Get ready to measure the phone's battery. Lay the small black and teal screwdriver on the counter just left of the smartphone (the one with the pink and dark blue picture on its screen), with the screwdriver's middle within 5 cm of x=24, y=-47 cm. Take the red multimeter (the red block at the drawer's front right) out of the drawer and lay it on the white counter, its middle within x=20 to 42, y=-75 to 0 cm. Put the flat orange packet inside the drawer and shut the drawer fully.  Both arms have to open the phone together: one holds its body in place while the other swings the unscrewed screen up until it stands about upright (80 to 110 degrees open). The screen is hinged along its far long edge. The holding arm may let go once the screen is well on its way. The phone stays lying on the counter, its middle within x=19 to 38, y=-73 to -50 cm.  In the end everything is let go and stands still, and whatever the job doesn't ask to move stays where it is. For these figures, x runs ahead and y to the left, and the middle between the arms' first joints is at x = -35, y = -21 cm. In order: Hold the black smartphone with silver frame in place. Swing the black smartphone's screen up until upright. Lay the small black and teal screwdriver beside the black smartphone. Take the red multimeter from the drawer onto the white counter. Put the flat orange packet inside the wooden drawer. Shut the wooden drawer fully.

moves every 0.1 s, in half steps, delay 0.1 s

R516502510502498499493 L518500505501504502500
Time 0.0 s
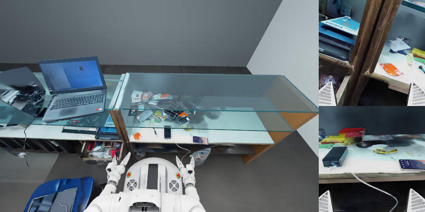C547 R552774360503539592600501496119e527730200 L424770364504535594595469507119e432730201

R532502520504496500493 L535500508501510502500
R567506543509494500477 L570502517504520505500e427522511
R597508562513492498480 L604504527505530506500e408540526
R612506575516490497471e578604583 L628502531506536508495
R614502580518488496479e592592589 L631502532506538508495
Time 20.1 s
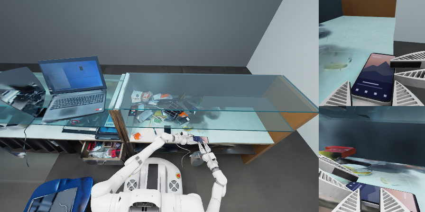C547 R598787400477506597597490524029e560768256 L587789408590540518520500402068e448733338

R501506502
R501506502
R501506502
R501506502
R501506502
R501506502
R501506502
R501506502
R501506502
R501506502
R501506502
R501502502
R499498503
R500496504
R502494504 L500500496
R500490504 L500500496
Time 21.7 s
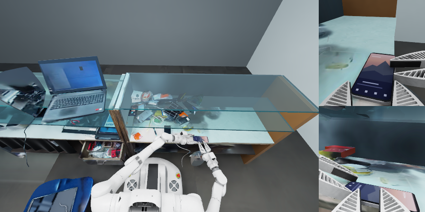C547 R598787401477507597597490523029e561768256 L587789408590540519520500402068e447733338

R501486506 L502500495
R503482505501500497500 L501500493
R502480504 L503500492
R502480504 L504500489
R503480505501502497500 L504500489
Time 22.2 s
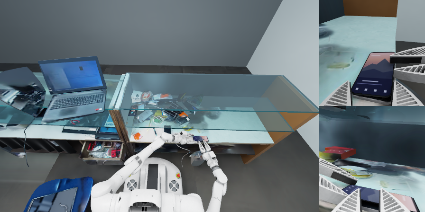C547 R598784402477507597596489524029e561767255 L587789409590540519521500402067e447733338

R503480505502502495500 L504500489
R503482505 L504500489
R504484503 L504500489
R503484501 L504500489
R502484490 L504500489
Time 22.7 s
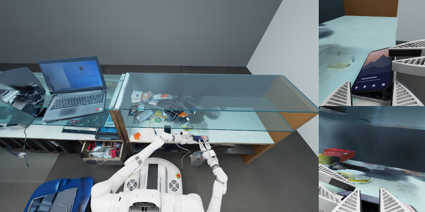C547 R598780403478507597596486523029e562767254 L587789409589540519521500402067e447733338

R502484477 L504500489
R506490462497500499495
R504494454496502500495
R504510467483506502492
R504524485470510503495
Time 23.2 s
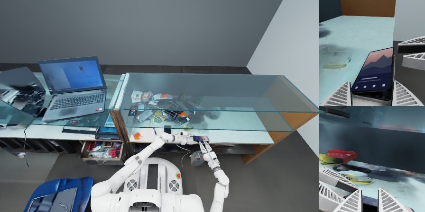C547 R597778397478510597596486523023e562765248 L587789407590540518519499402067e448733338

R503526492464510504493
R503524492464510504495
R503522492468510502493
R502518495474508501495
R503512496479508501500
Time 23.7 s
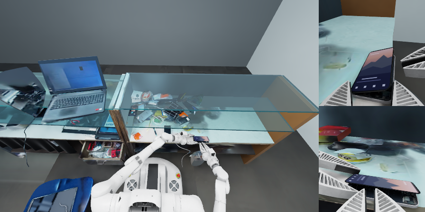C547 R597785395486537592598496517011e567762243 L587789407590540518519499402067e448733338

R504502500489504501500
R504500500491504500500
R506504499487506500500
R504502500485504501500
R504502500486504502500
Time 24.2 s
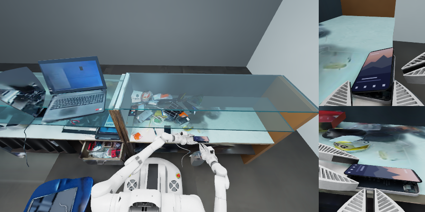C547 R596788394489550586599498514010e571761247 L587789407590540518519499402067e448733338

R507500501489504501500
R506496504
R504494503
R503496501
R503496501
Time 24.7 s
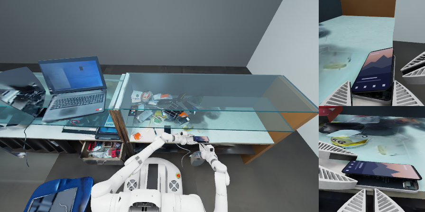C547 R597789394490555583599500512010e574761251 L587789407590540518519499402067e448733338

R503496501
R503496501
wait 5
R504500509
R506498517500496500500
R506500522500494500500
R502500523500492500500
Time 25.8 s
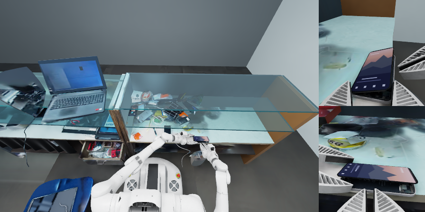C547 R599788396490555583599500513010e576761253 L587789407590540518519499402067e448733338

R499494521505494502500
R497488517510498502500
R491488513512500503500
R486486513514498502500
R490484516514498502500 Le495490509
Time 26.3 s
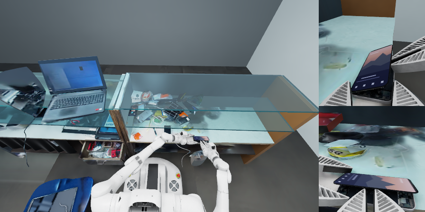C547 R599785401487549586599500515010e576761255 L587789407590540518520499402068e447732338

R493482517512498501500 Le494488510
R494480520510498502500 L495502507
R497476526510500502500 L495502507
R500478529512500501500 L495502504
R500480529512498501500 L497502504
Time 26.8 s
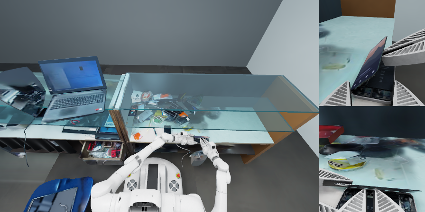C547 R599780405486541590599500515010e573763255 L588788407590540517519499402069e447731339

R501484530512498501500 L496502502
R501486530512500501500
R501490520507500501500 L498502501503500501505
R502492517506500499500
R501492521508500498500 Le497490508
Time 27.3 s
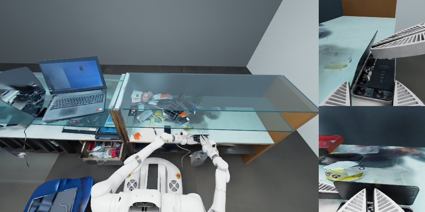C547 R599778411485534593599501516009e572764259 L587788408590540518520499402071e447731339

R500490518506500499500 Le497488508
R496492515 L496500500501502502514
R498492514506500499500 L499498498
R496498515 L498494501
R495504509 L498494505501500502493
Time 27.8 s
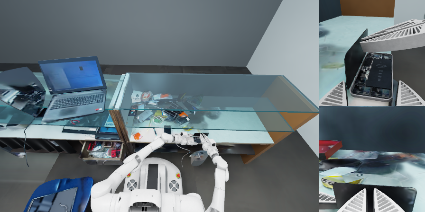C547 R600776414486530594599500515009e571764261 L588789406590540517519499402083e446730340

R497504508 L499492507503498501514
R496504511503500501500 L500490504502498499517
R494504512504498500500 L500488504502500499511
R495504507 L500490504e498490505
R495504503 L500488504
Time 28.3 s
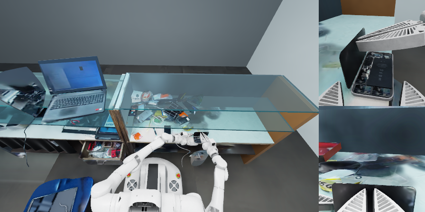C547 R601776416486528595599500515009e571765263 L587789406590541517519499402097e446730340

R494504501 L498488510
R494504501 L502488508
R496504500 L503488507
L503488505
L504490503
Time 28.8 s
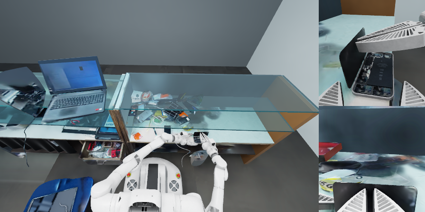C547 R600777417485528595599500516009e570765263 L587788407589541518520500402097e446729341

L503494501
L501496502
hold
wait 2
Le507522483
Le516542468
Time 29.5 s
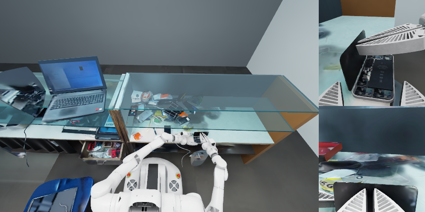C547 R600777417485528595599500516009e570765263 L587787408590540519520501402097e446729340

L507514481
L505510487
L499508494
L496502502
L498506496
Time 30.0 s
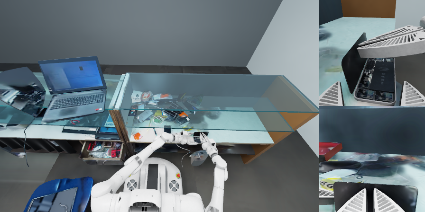C547 R600777417485528595599500516009e570765263 L587787408590540518520501402097e447733338

L500506496
hold
hold
hold
hold
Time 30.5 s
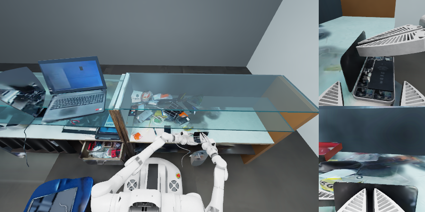C547 R600777417485528595599500516009e570765263 L588787407590540518520500402097e447734337

hold
R500500491 L493480499500500496500
R500500482 L488462497502500490500
R503498474 L466456490503492488500
R505496469 L447460483502484486500
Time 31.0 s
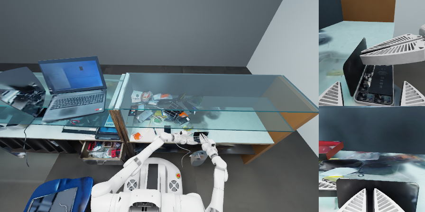C547 R599777414485528595599500516009e570765261 L586782407591536519520501402097e443738335

R505496469 L425472474500480491500
R505496469 L412480469500480496500e418572431
R501496470 L391490468499486503488e410550443
R497496470 L372502469496490511488
R480496476 L365504469496492515484
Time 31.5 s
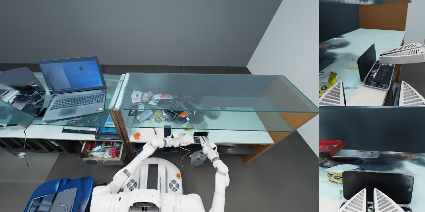C547 R599777406485528595599500516009e568765254 L560774401588534534536501407084e421755319

R464496484498500501500 L365504465497492517490
R440498491496498500500 L365504465497494517486
R422500495494496501500 L367506464497494517490
R417500498495496498500 L366506467497494517485
R417500498495498498500 L367506464497496517490
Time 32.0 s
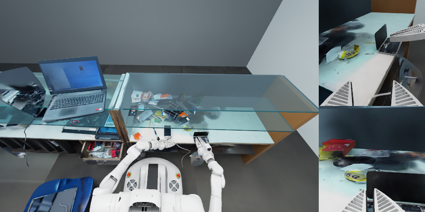C547 R585776405483530594598500518009e565765249 L528774396580546539542505409060e401756310

R419498497496498500505 L368508466500498518486
R420498499493496499505 L369510468501498520490
R420498499493496499506 L368514470503500521493
R420494501495496498505 L369516472503504521500
R420494501496498497506 L370518474506508522500
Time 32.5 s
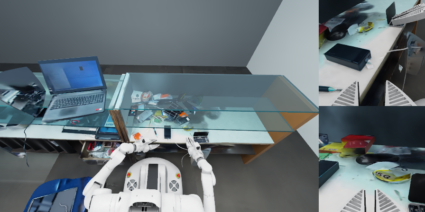C547 R563777404480535591598500522015e560766248 L493775391570557543544513411041e380747298

R421494502497498499500 L369518477509508522500
R421492502496496500505 L372524475509510524500
R421492502 L374528474509512524500
R421490502496498497505 L369530481509512524500
R421492502495496498500 L370534478508514525500
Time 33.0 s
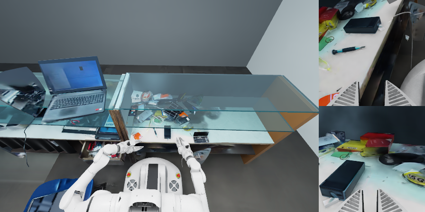C547 R541776404477539589597500525022e555768250 L457776388560566545533531411040e363730279

R424490503495496498505 L370534478508512525500
R424490503 L371532480509512524500
R422490504497498499505 L373536481509510522500
R422490504495496498500 L374538483507506523500e495472449
R425490510496498497505 L374540487507502523500e494470456
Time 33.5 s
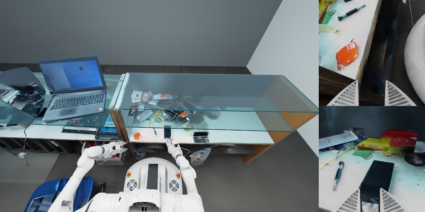C547 R519776404474544586596500528028e548770258 L422782387548573548517546413040e359721263

R425492514497498499500 L377546488507500523500
R426506540 L378548492506496522500
R428516568 L378550495506494522500
R438514574 L396542497505494520500
R450510571e480496561 L414534497503496516500e498488487
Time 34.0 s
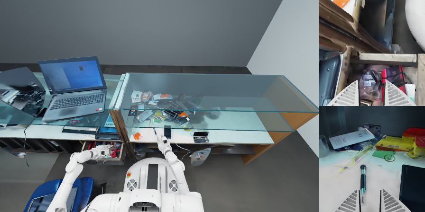C547 R498779412473546584595500530031e538771269 L389793385530579554509554416040e359718254

R469504551e493496546 L445522500503498510500e497488495
R483500533 L466514499503498505500
R490498516 L487504502
R496496506
R502496504
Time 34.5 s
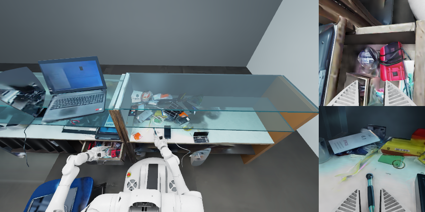C547 R492781421473546585595500530031e535771278 L378797385523580556508556417040e359717252

R501496502
R501496502
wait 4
R496510511495498498500
R492522524488496494500
R490530534484494494500
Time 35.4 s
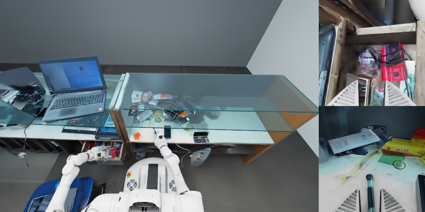C547 R491782423473548584595500530031e535770280 L378797385523579556508556418040e359717252

R487530537484492494500
R499524530489496496500
R504518518
R505512506
R504504503e512500503
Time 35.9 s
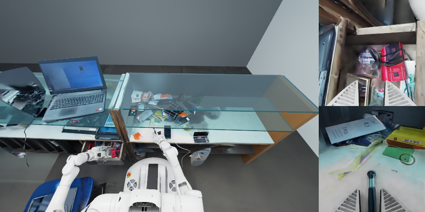C547 R489789429472556578594500534031e533768292 L378797385523579556508556418040e359717252

R504502503500500500495e512500503
R508502503501500497495
R504502500500500500490
R503502501500500500490
R503500501500500500490
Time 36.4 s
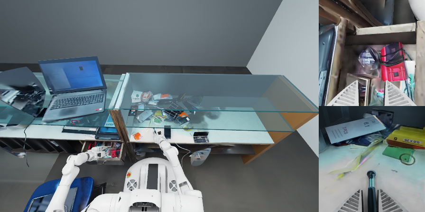C547 R489789429471556578594500535020e535768293 L378797385523579556508556418040e359717252

R503500501500500500491
R502502499500500500492
R502500499500500500494
R500500500500500500494
R500500500500500500495
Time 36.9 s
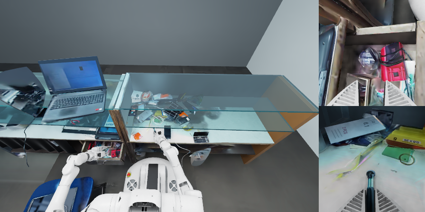C547 R489789429471556578594500535012e535768293 L378797385523579556508556418040e359717252

R500500500500500500505
hold
hold
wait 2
R500492496508500503500
R500486491516500506500
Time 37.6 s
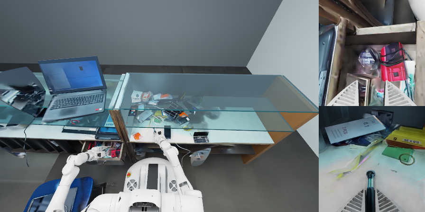C547 R489788429471555578594500534012e536768291 L378797385523579556508556418040e359717252

R509476473519500507500
R513466458519500507500
R536458450510500502500
R554456445
R578472454497506499500
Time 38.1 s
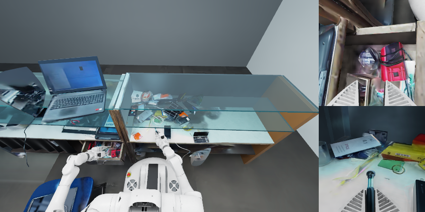C547 R495778421469543585594500534012e543771277 L378797385523579556508556418040e359717252

R598490464496512500500
R613502468496514500500
R619506471497514499500e543496459
R622510472497514499500e544494459
R626508477499516498500
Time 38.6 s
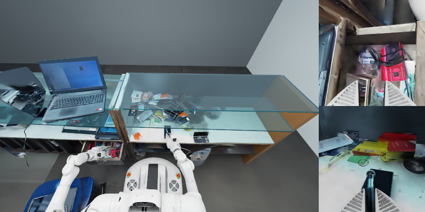C547 R524775414479544587597500523012e550771269 L378797385523579556508556418040e359717252

R619506476497516499500
R618506477497516499500
R596516487496512500500
R577524498493508499500e531492505
R550538520488504499500e533494537
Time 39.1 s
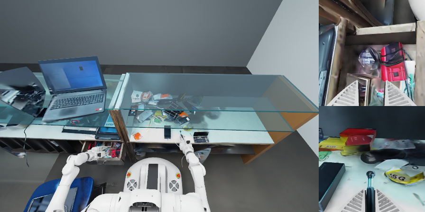C547 R555777410492547588600500509012e557769265 L378797385523579556508556418040e359717252

R533548537483502497500
R518542538486500498500
R512532534490500498500
R504526522
R502518513e522492505
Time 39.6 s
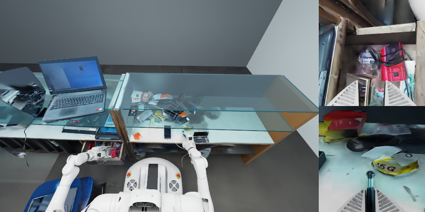C547 R561787417493556583600500508012e562768274 L378797385523579556508556418040e359717252

R499508507e521494497
R503506501
R497506499
R495504498
R495504498
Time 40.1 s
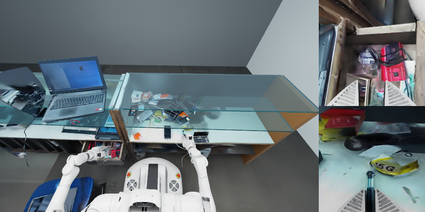C547 R561788418494556583600499508012e564767275 L378797385523579556508556418040e359717252

R495504498
R497502499
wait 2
R498502501500500500516
R498502501500500500516
R500500500500500500510
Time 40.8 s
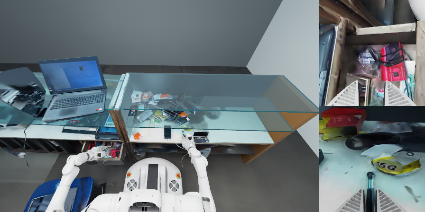C547 R560788418493556583600499508021e564768274 L378797385523579556508556418040e359717252

hold
hold
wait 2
R503486492
R506472484
R512462456503500501500
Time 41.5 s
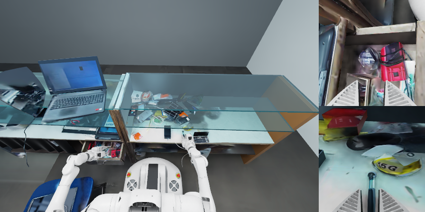C547 R560787417493556583600499509026e565767273 L378797385523579556508556418040e359717252

R512458432504500500500
R510470402507500501500e523486387
R512476383510500502500e526470341
R518486389506500499500
R506494406504498500500
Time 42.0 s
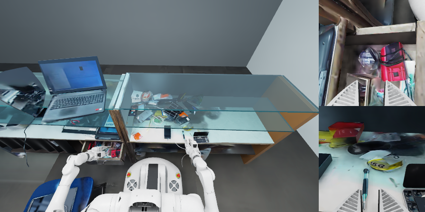C547 R565776397494549587600499508026e568764252 L378797385523579556508556418040e359717252

R503496437
R504500458
R505498482
R502498495
R502496499e502494490
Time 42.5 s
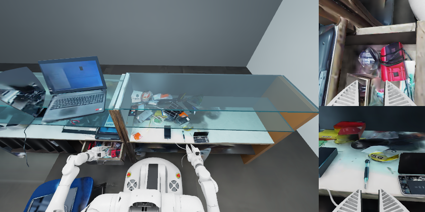C547 R566775386493548587600500508026e567759235 L378797385523579556508556418040e359717252

R503496501e503494492
R504496500
R504498500
hold
hold
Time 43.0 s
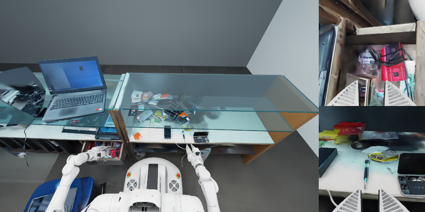C547 R566774386493548588600500508026e567758235 L378797385523579556508556418040e359717254

hold
L504514505496498500500
L511528508493496499500
L514540520491494495500
L521554525488492493500
L517546530488490494500
L512532530492492497500
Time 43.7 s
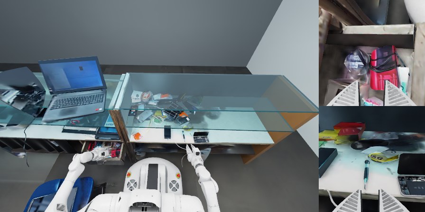C547 R566774386493548588600499508026e567758235 L382810387524584549513547413040e358717261

L510528526492492497507
L509530524492492497507
L505526524493494499514
L503524521494494501511
L500522518493494503521
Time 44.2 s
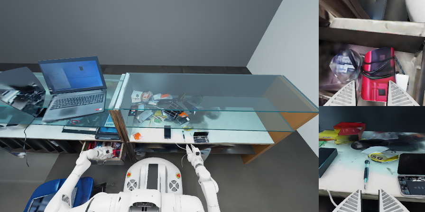C547 R566774386493548588600500508026e567758235 L386821390523588542519539410053e358718273

L498524510489494505517
L495526504487496506523
L492526506490496507516
L492524511495496504509e508520521
L494526510499498503500
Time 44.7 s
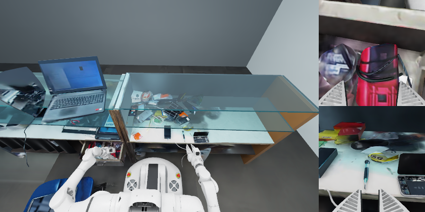C547 R566774386493548588600500508026e567758235 L386829391518592535520531407085e359720282

L500528504
L500522504
L499510503
hold
L499500503500500500493
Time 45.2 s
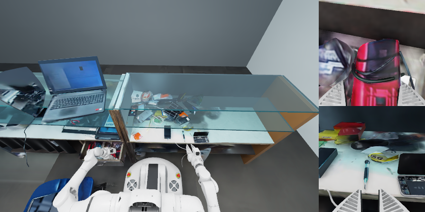C547 R566774386493548588600500508026e567758235 L386835391517592534521531407086e360723283

L499500503500500500493
L499498503500500500486
L498498501500500500486
L500500500500500500486
L500500500500500500486
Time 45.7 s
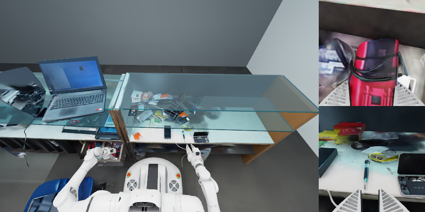C547 R566774386493548588600500508026e567758235 L386835391517592534521531407071e360723283

L500500500500500500493
L500500500500500500493
L500500500500500500493
hold
hold
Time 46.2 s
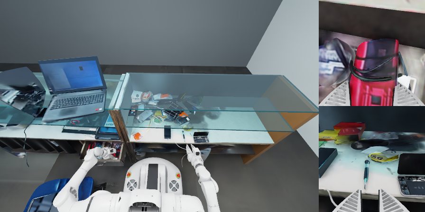C547 R566774386493548588600500508026e567758234 L386835391517592534521531407071e360723283

hold
L498484501507502497490
L496466502514502493490
L501460493514504491490
L504462485514506491490
L505452487514506493490
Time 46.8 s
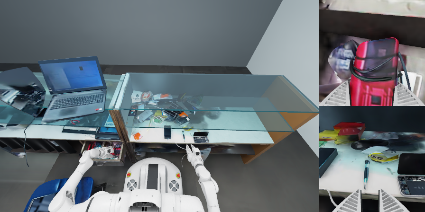C547 R566774386493548588600500508026e567758234 L383826393521588544521540410071e359720276

L507450483512508497490
L512446483514512502490
L514442482520514506490
L515442475522516509490
L517440472523518511490
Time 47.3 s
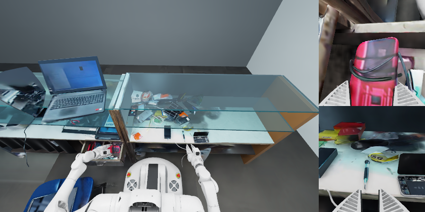C547 R566774386493548588600500508026e567758234 L383809392523580556511555417071e358717262

L527428474529520515490
L538420473533522517490
L573432476529514515490
L602442482525506510490e529528440
L622448490520502504490e526536465
